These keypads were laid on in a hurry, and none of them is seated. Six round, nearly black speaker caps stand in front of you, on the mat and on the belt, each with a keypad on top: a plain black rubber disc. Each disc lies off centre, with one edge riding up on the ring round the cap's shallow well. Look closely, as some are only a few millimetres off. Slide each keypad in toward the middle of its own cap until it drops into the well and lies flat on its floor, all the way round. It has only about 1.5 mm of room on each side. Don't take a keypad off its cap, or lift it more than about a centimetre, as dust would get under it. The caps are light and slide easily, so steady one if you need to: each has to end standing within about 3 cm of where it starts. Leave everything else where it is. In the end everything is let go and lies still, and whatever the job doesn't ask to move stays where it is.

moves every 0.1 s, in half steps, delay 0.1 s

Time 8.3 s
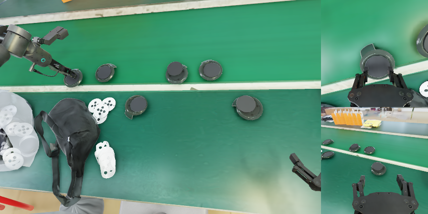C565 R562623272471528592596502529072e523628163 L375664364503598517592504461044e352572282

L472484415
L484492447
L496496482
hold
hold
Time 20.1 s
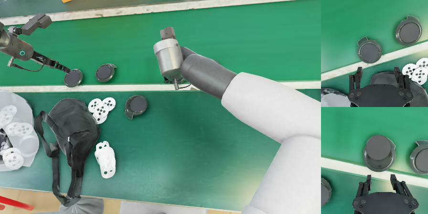C565 R489661347500593536599493516044e543585271 L379644360510597523592500460072e345558274

R491498537500496500500
R482498575500492500500
R478494596501494502500
R482494598500496500500
R484494596500494500500
R484496596500494500500
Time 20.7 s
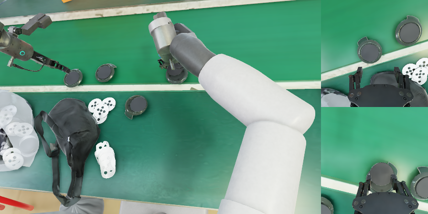C565 R484661366498593536597494523044e531585277 L379644360510597523592500460072e345558274

R496510556
R506520521
R510530497
R503532485
R505524481
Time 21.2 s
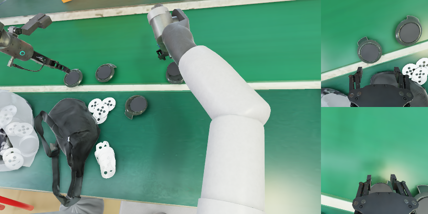C565 R482664376497593536597493525044e518586281 L379644360510597523592500460072e345558274

R508516481
R504508482
R502508480
R502506480e523488494
R504506479e523484494
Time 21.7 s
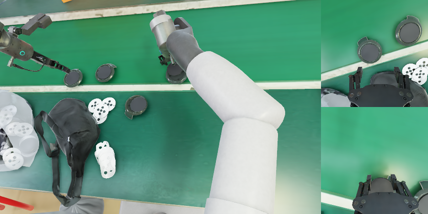C565 R483667371496593535597495525044e524587280 L379644360510597523592500460072e345558274

R512500483
R509500483
R505502484
R505500484
R504498482
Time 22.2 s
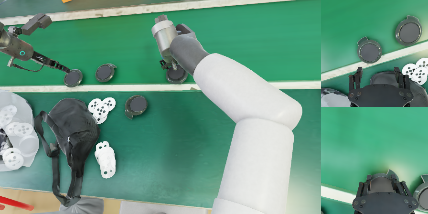C565 R485667367497593536597493525044e529585278 L379644360510597523592500460072e345558274

R505498481
R504498482
R504496482
R504490476e524482492
R506484472e531478488
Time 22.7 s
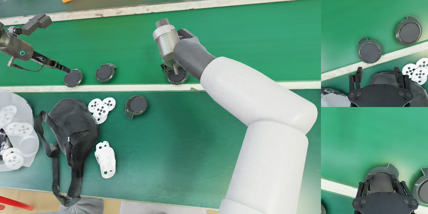C565 R486666362497594535597494525044e534584276 L379644360510597523592500460072e345558274

R516480449
R519478427
R519480414
R518484412
R510492444e541514468
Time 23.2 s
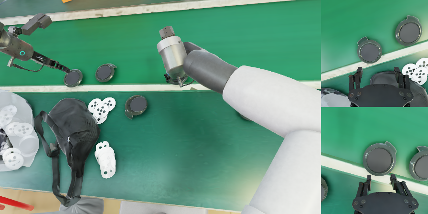C565 R490662347498593536597493524044e546580270 L379644360510597523592500460072e345558274

R502498480e515518486
R495502496
hold
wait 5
R484494489496482501500
R466488479490464500500
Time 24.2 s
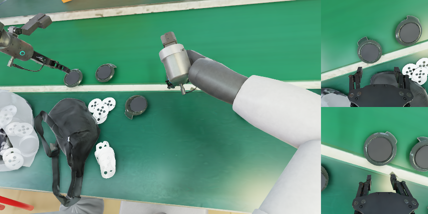C565 R490661341496594535596494527044e550582266 L379644360510597523592500460072e345558274

R448480469484446499500
R435480465482434499500
R430488463480432498500
R429496461481432495500e435436543
R434506458480426488500e410412547
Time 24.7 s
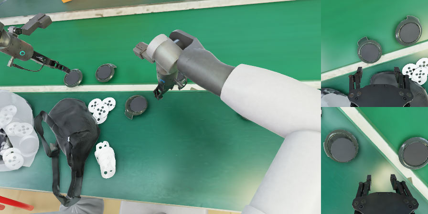C565 R474659332483598513567502574044e542577272 L379644360510597523592500460072e345558274

R433514453479418483500e384408550
R450518458482430484500e388424539
R470516468486446483500e407444527
R495508494496478488500
R502500506
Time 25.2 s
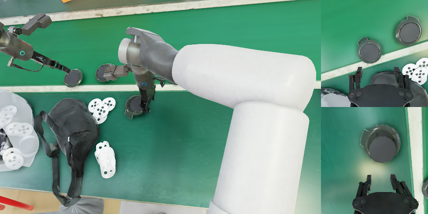C565 R463662323489599495528508596044e524564279 L379644360510597523592500460072e345558274

R502498506
hold
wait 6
R495518506501494502500
R490536513501486502500
R486540505500492500500
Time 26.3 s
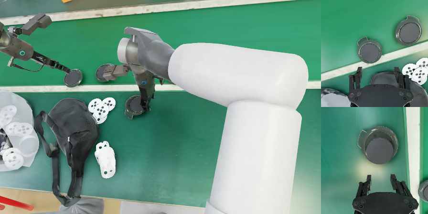C565 R462665326490599496523507597044e522564280 L379644360510597523592500460072e345558274

R484532499
R482520499
R480512500
R481506502
R481504502
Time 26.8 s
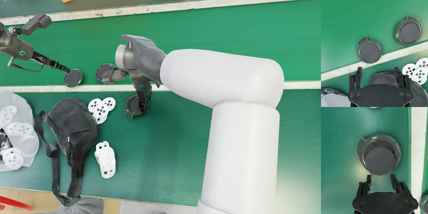C565 R458669327490599496522506597044e517568281 L379644360510597523592500460072e345558274

R481502502
R481500502
R481500502
R480500500
R482500499
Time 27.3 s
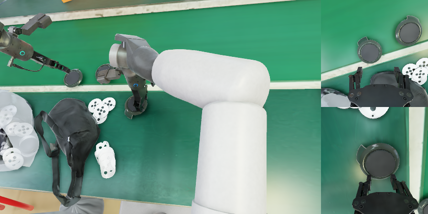C565 R454669328490599496522506597044e513569282 L379644360510597523592500460072e345558274

R482498499
R489492499
R494486499
R506472501
R513464500
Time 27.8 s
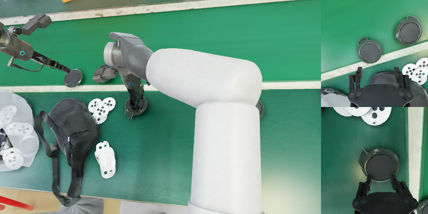C565 R452667328490599496522507597044e511568282 L379644360510597523592500460072e345558274

R510476500
R503492500
hold
hold
hold
R500478497500500500528
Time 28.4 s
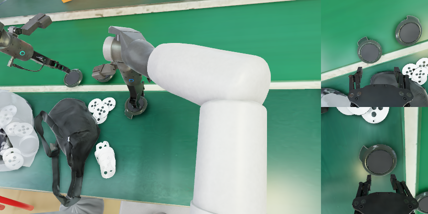C565 R453663328490599496522506597044e513564281 L379644360510597523592500460072e345558274

R500458497502500499528
R500430503504500499519
R498416501507500499504
R500432503510500500500
R501456502509500498500
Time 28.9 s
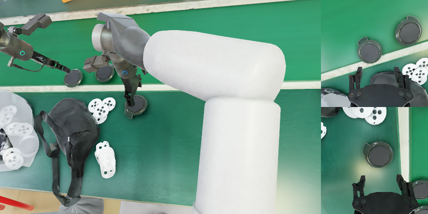C565 R453649328491600499523503597071e514557280 L379644360510597523592500460072e345558274

R502480499
R500492500
hold
hold
hold
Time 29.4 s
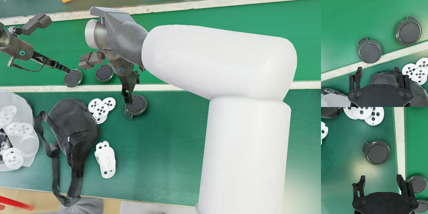C565 R453645328492600502523500597071e516554279 L379644360510597523592500460072e345558274

hold
hold
hold
hold
hold
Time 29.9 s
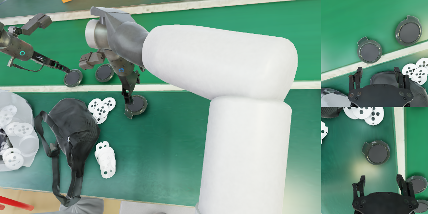C565 R453645328492600502523500597071e516554278 L379644360510597523592500460072e345558274

hold
hold
hold
hold
hold
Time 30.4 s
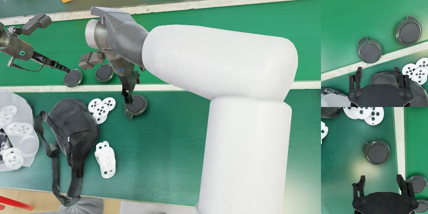C565 R453645328492600502523500597071e516554278 L379644360510597523592500460072e345558274

done
